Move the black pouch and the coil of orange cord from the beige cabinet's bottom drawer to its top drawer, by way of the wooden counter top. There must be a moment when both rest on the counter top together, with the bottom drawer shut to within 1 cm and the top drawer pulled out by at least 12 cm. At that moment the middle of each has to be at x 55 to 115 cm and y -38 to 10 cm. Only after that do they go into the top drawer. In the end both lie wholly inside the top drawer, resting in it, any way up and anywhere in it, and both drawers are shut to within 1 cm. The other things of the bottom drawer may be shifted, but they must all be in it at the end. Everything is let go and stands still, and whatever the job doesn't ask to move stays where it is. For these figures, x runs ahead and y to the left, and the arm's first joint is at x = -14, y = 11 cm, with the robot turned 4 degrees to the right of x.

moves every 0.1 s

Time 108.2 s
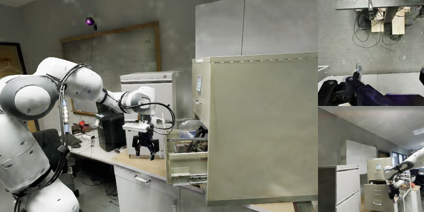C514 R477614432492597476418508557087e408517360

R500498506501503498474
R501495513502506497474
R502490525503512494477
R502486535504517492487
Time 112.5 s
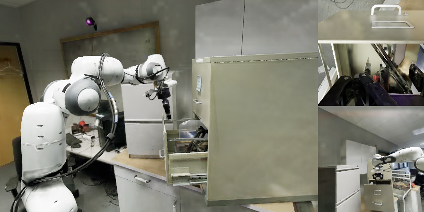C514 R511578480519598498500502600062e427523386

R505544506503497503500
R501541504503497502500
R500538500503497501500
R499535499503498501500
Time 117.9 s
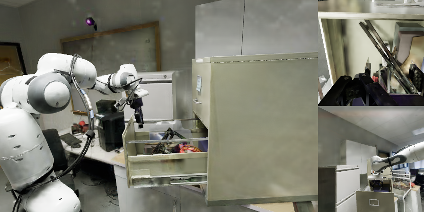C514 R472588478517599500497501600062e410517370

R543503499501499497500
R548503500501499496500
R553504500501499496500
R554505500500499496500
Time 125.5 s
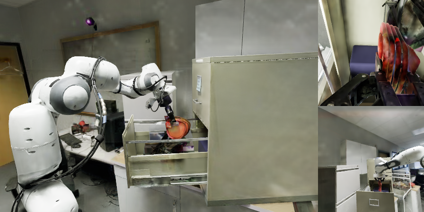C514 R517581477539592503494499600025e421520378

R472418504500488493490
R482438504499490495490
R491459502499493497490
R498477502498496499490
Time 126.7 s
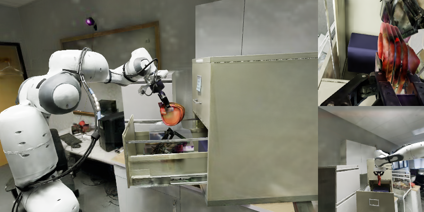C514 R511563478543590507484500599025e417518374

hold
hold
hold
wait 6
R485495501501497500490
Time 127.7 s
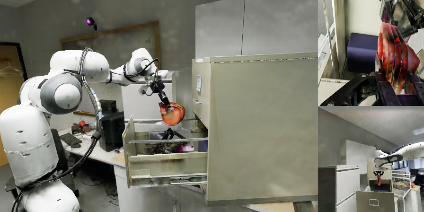C514 R512563479543590506484501599025e417518375

R471489504502493500490
R462486505502490500490
R454485503503488500490
R450486501503487500490
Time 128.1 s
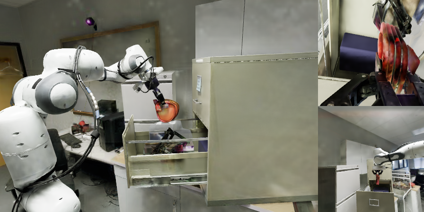C514 R503558482543590512475499597025e414518372

R448488500503487501490
R460493498503490500490
R460494498503489500490
R459495499503488500490
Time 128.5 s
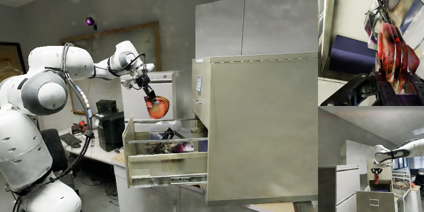C514 R490554483540590518464497593025e409517366

R454493502503486500490
R463495502503489499490
R461495502504489499490
R459496503504488499490
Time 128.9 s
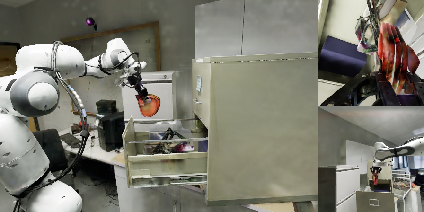C514 R479550484537589524453496588025e406517361

R455495504505486500490
R464497503504489500490
R462498502504488499490
R460499503504487499490
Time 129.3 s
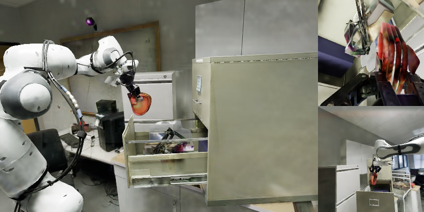C514 R467548486533589531442494581025e403517356

R454499504504485499490
R463500503504488500490
R462503503504487500490
R461505503504486500490
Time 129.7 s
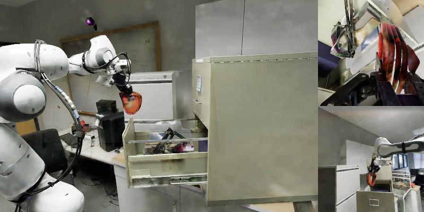C514 R455547487528589537432492572025e401517352

R458508505504485500490
R456512505503484500490
R456516505502484499490
R464517504502487499490
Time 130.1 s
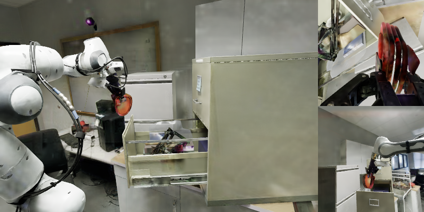C514 R442549489521589541421491560025e401518349

R472518503502489499490
R481516502502492500490
R486514501502494500490
R489513501502495500490
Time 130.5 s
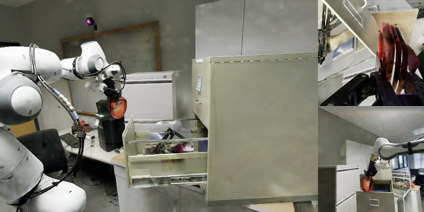C514 R436553490518589542415492553025e401518347

R489512501502495500490
R490512501502496500490
R490512501502496500490
R489514502502495500490
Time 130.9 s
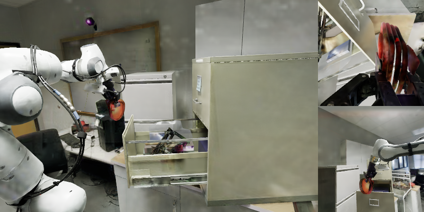C514 R433556491516590542413492549025e401518347

R488516502502495500490
R486523503501493500490
R485528503500492500490
R484536504499490500490
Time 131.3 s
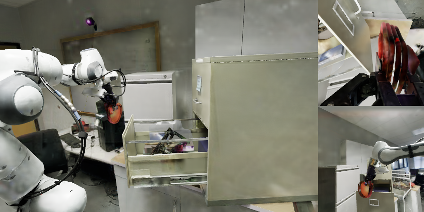C514 R429562491513590541409494542025e401518347

R483542506499490500490
R485547508498489500490
R487550508498489500490
R491542507499492500490
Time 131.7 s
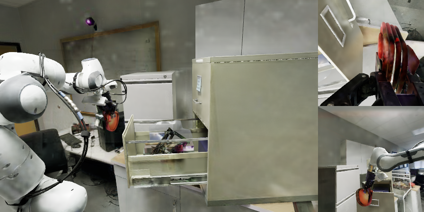C514 R424575493509592538405496532025e402518349

R493542507498492500490
R494543506498492500490
R495540506498492500490
R497544506498492500490
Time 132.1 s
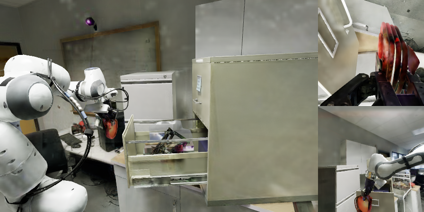C514 R422587494506594535403498523025e403517353

R499546505498492500490
R501544505498493500490
R507545504498493500490
R512545504498493500490
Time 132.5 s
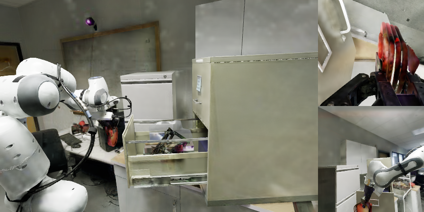C514 R423600495505595531401500515025e405517358

R510533504500496500490
R517522503
R524512503502499501490
R525506501
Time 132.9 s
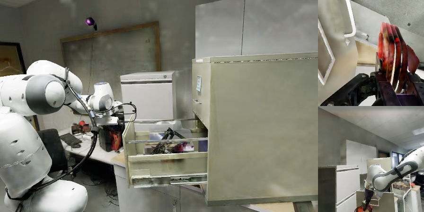C514 R428607495504596529401501511025e407517362

R524503501
R519502502
R516501503
R517501504
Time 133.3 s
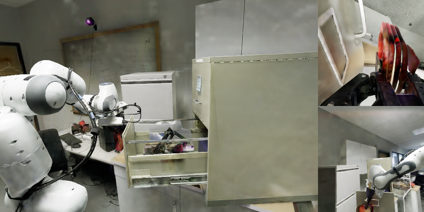C514 R433607495503596529401500511025e408517362

R519501504
R528500505
R541501505
R556501505
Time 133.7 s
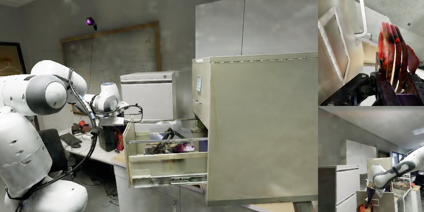C514 R435607495502595530400499509025e408517363

R569501506
R577501506501502498490
R581501506501503498490
R582501505500503498490
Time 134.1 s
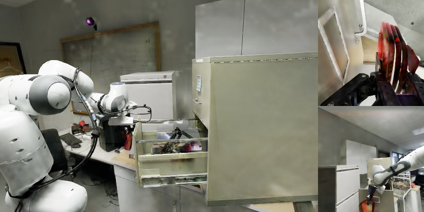C514 R448607495502595531400499509025e410517366

R580501505
R565501505
R563501505
R562501505
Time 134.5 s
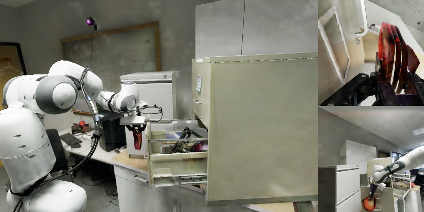C514 R463607496503595530400500510025e413517371

R565501505
R557501505
R562501505
R565501505
